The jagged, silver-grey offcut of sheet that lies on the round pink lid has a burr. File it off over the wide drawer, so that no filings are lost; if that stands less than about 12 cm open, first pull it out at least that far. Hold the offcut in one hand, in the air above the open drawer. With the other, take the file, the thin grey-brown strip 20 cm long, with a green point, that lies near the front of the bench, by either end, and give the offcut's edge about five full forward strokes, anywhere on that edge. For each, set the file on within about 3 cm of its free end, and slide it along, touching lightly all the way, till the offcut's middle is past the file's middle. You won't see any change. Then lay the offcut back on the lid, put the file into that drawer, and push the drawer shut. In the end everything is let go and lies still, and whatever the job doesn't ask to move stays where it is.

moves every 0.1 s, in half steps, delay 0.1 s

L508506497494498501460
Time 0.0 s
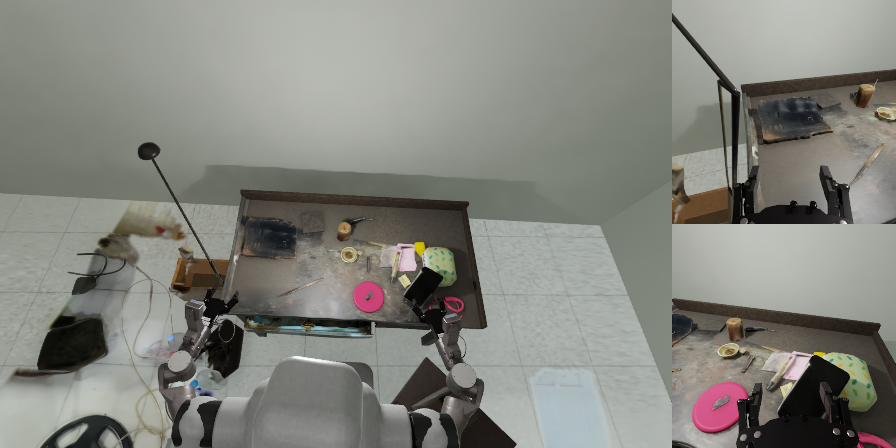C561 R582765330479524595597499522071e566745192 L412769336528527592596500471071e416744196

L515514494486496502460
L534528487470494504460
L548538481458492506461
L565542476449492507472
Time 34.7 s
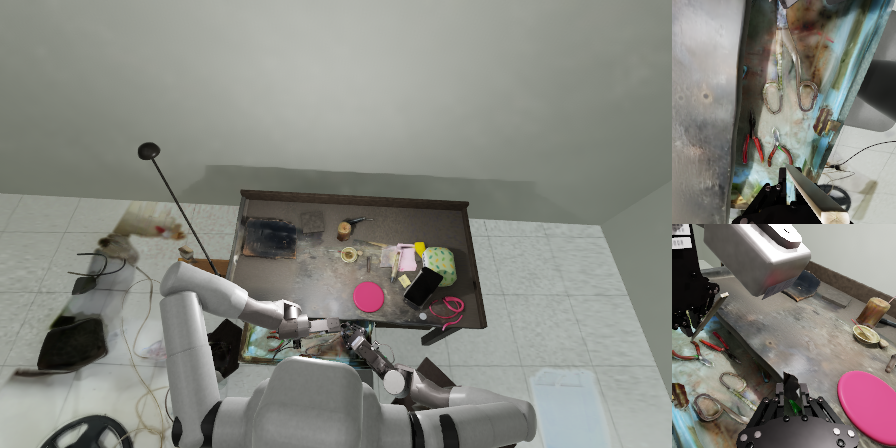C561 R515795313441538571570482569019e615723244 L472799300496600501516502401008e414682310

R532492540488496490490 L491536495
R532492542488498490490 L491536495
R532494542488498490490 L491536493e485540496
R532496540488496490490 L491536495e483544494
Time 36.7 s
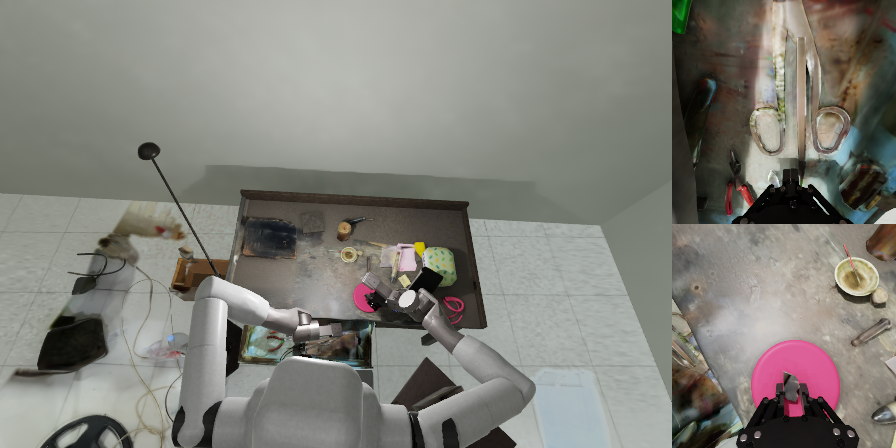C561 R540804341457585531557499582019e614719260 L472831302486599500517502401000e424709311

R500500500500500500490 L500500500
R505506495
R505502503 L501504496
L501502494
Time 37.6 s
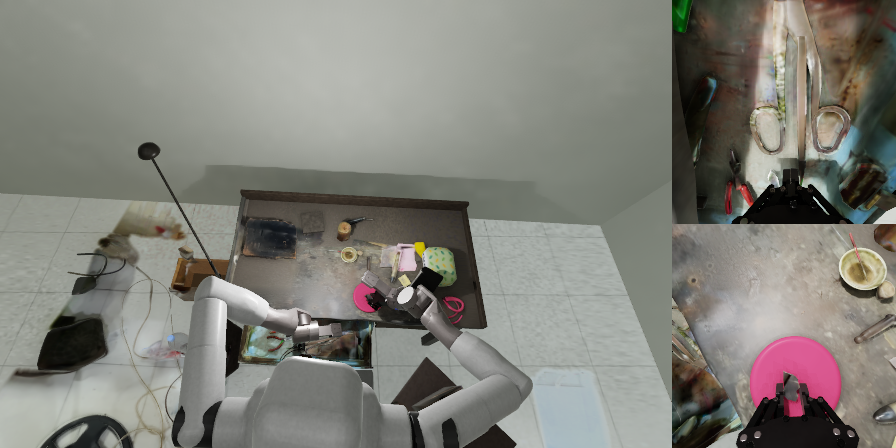C561 R540805341459587528556500583020e613719262 L471829302487599500517502402000e423708311

R502502502500502500510 L501444496508490483500
L502444486509488478500
R500492498 L495458462508484475500e404506463
R500484500 L491472449512482470500e393526447
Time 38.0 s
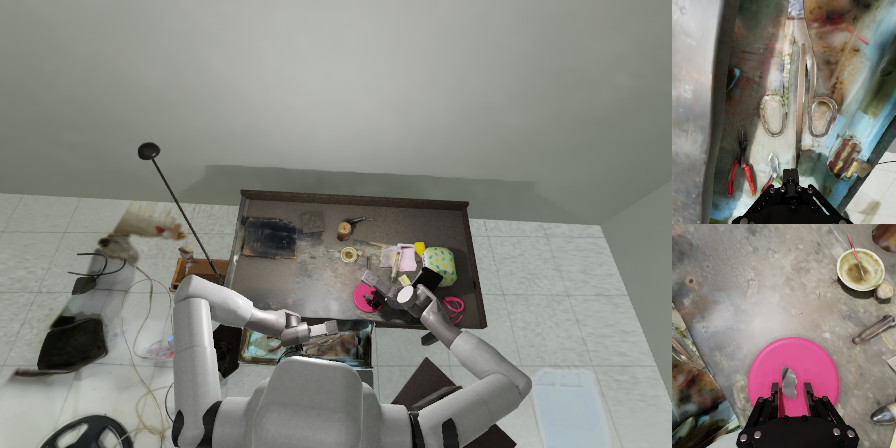C561 R540805341459587528557500582030e613719262 L472819301500600506525506403000e411704308

R510468499 L487490423509478464500
R518456497500504500500 L483500410509478462500
R539448492502510500540 L476504404509478464500e396548398
R555446486502514500540 L474506401507478465500e402548383
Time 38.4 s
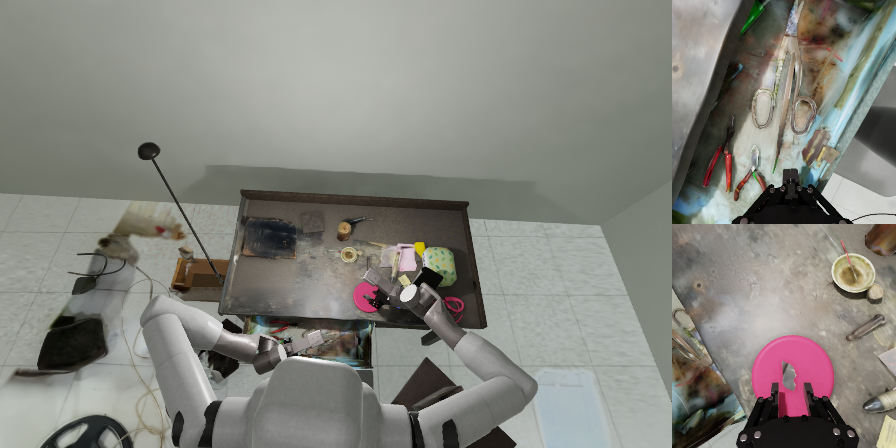C561 R542798340459587529558500581036e615715259 L470816291524595520539509408000e391709296

R576452479500516498528 L476512406505476467500
R583456476500518498509 L478516416506478469500
R589456475500520498500 L481528440506482473500e464530420
R589456473500520500500 L480542456505484477500e473534427
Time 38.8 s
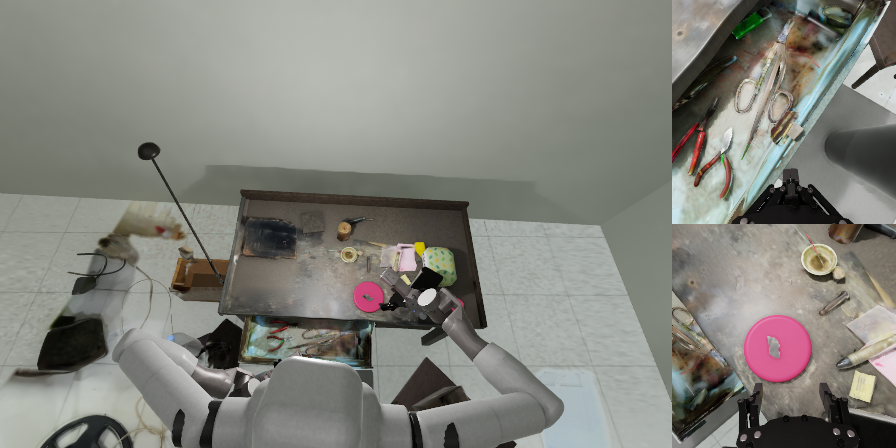C561 R556789336463587533567500574069e621706249 L468817277543584532553505416000e378716278

R580460478502518500500 L487548478502486484500
R574466479502516498500 L493548491502490488500
R550476485500510498500 L500532502503496492500e500524470
R535484491500508498500 L500522498501498496500e493516467
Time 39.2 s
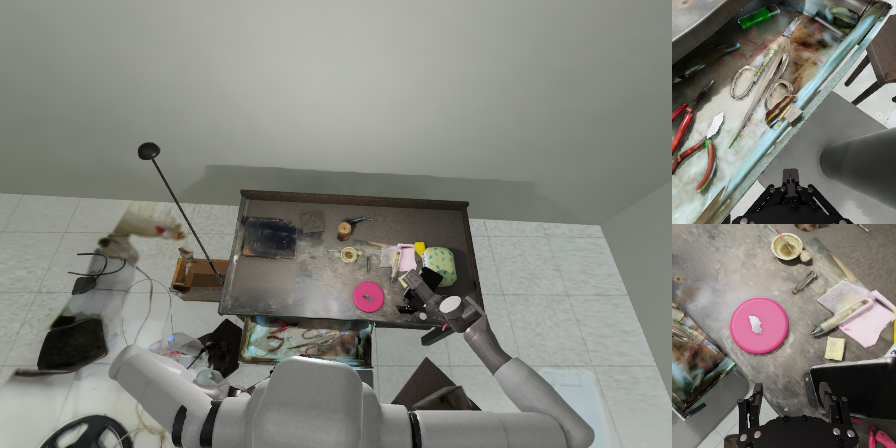C561 R570781332467586538575500566069e624695239 L466825274550578538560501420000e376722270

R514492496 L496512499
R506496499 L499504496
hold
hold
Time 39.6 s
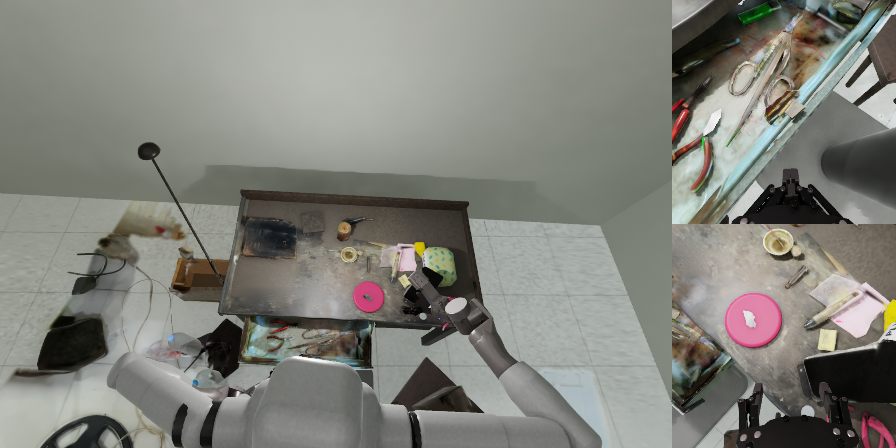C561 R573780331468587538577500564069e624692237 L465827274550577539561501421000e376724266

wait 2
L502498502
L503500504
L502500512
L501500518
L498500531502498500500e495496493
L497502535e495496493
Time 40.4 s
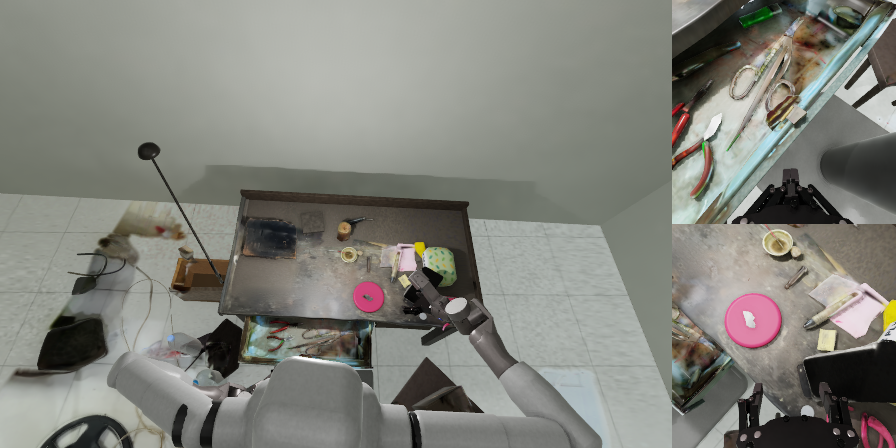C561 R573780331468587538577500564069e624692237 L466827275551577539561500421000e376724266

L496502545502492500500
L498502557502486500500
L497502579506480499500
L495502594508476499500
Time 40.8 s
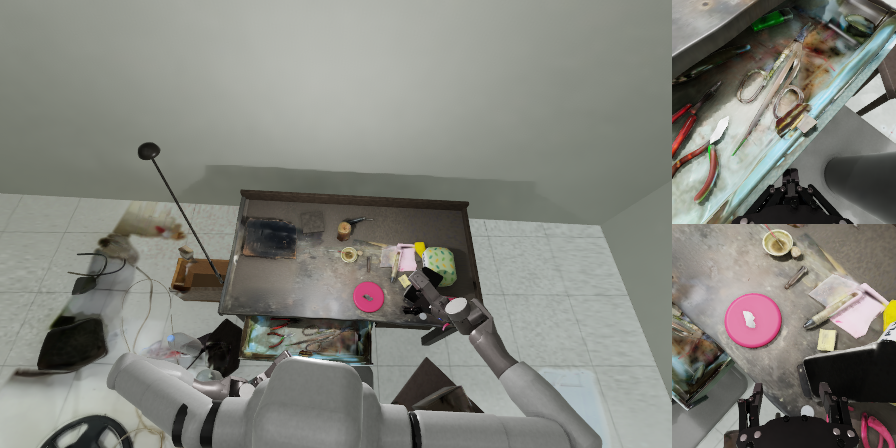C561 R573780331468587538577500564069e624692237 L467827281550576541565498424000e376724266

L494500600508474499500
L497496604510472497500e512520500
L499494605512474496500e512520500
L496494602510474497500
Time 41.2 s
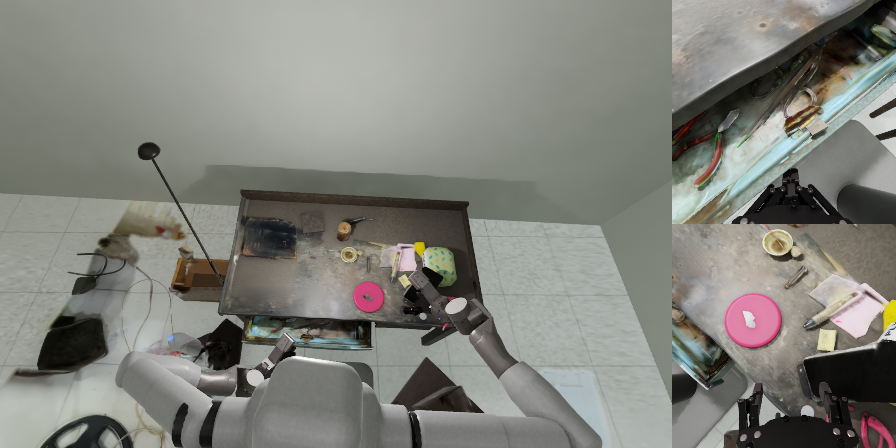C561 R573780331468587538577500564069e624692237 L467828299543574552578499437000e378727268

L496496585506482499500
L497496577506488499500
L495494565506494501500
L496494557
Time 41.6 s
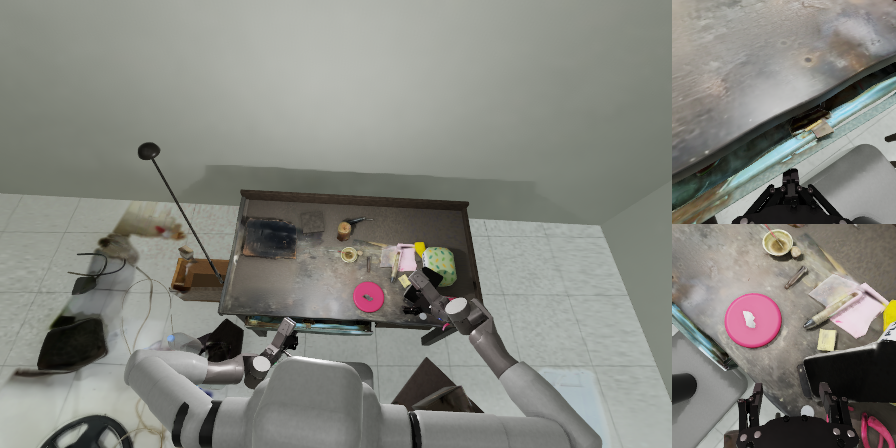C561 R573780331468587538577500564069e624692237 L468828311539572558584499445000e381730269

L496496545
L496496539e500502500
L496496529e499502496
L495496521
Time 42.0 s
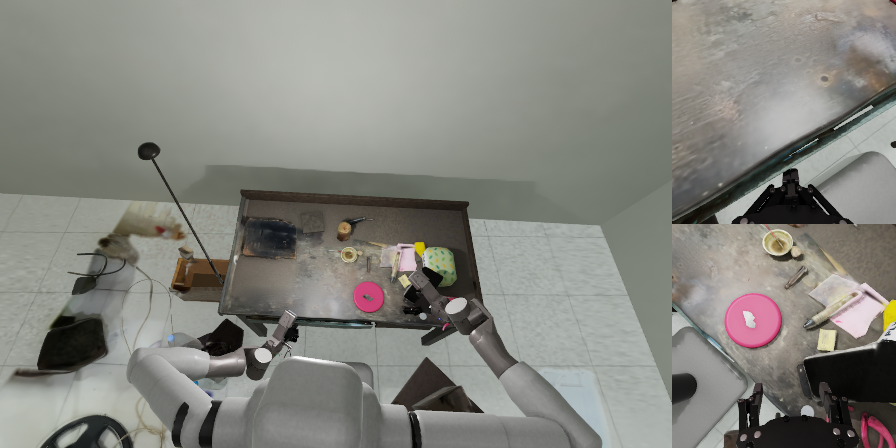C561 R573780331468587538577500564069e624692237 L468828319538571559584500446000e382730271

L496496515
L496496513
L495496511
L495496511
L495496511
L495496511
L495496511
L495496511
L496496517
L497496521
L495496521
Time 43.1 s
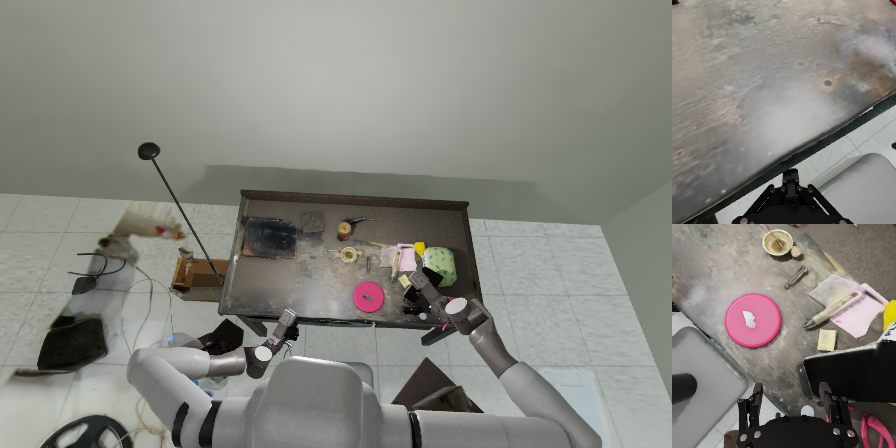C561 R573780331468587538577500564069e624692237 L468828320538571559584500446000e382730270

L496496517
L495494511
L495492505
L492486489
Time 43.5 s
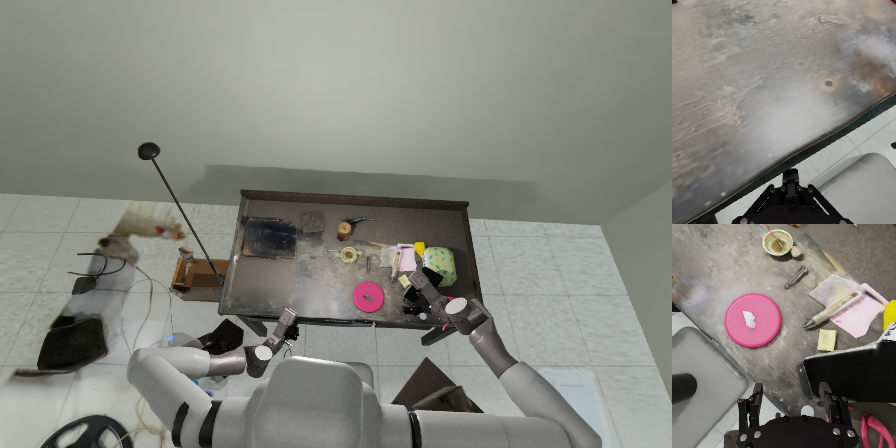C561 R573780331468587538577500564069e624692237 L468828320538571559584500446000e382730270

L492484473
L487476455504498497540
L482466446505500495540
L470450446507500493540
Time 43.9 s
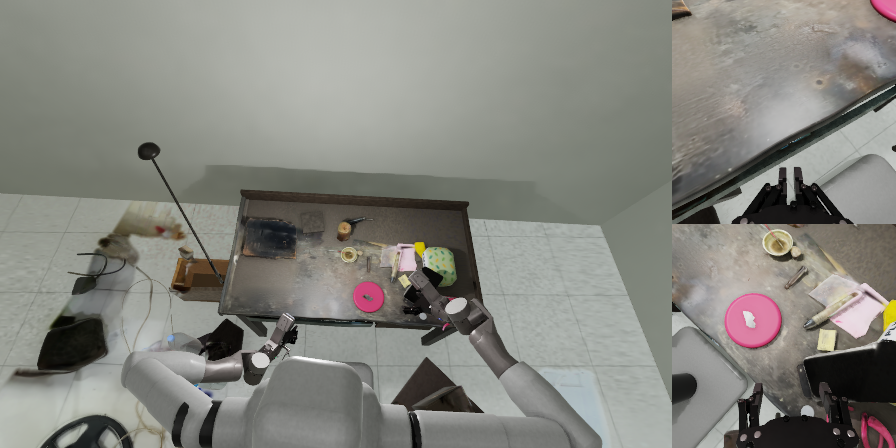C561 R573780331468587538577500564069e624692237 L467824317538569562585501447008e380729268

L461436451511500492540
L459438457511498492528e458452447
L462444461509498493515e465456451
L472462474507498495500
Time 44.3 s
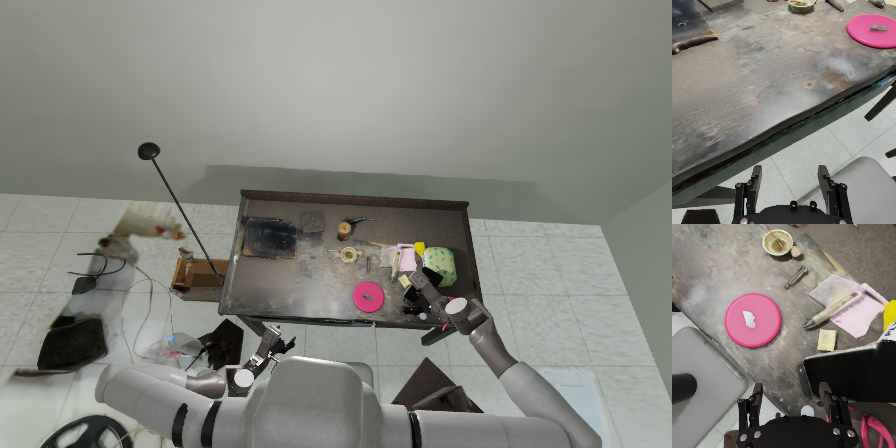C561 R573780331468587538577500564069e624692237 L461811308542561567584501446066e372720260

L481476482504500497500
L490490489
L497498494
hold
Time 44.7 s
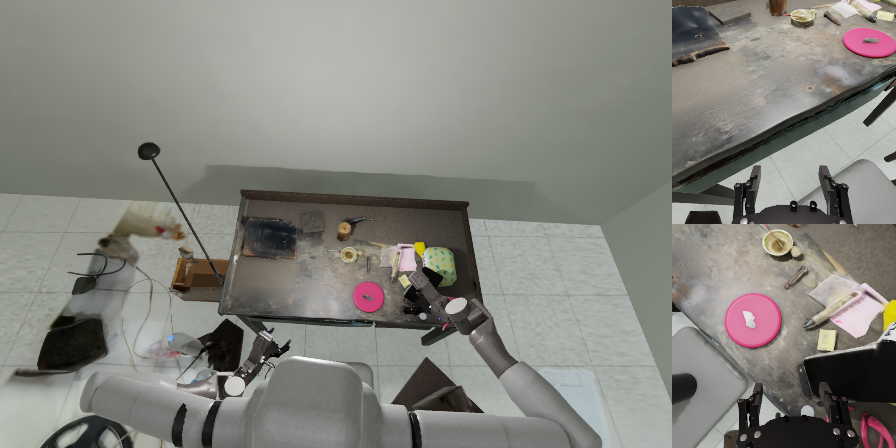C561 R573780331468587538577500564069e624692237 L457805304543558569585501447069e369715255

hold
hold
hold
hold
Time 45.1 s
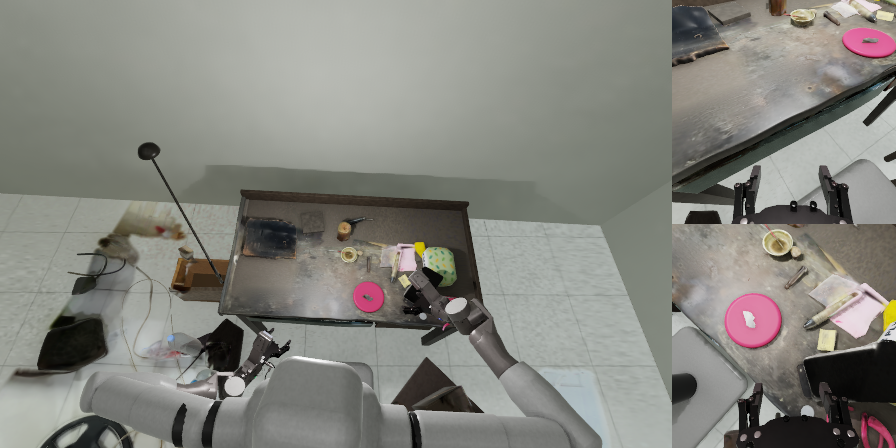C561 R573780331468587538577500564069e624692237 L457805304543558569585500447069e369715255

hold
hold
hold
hold
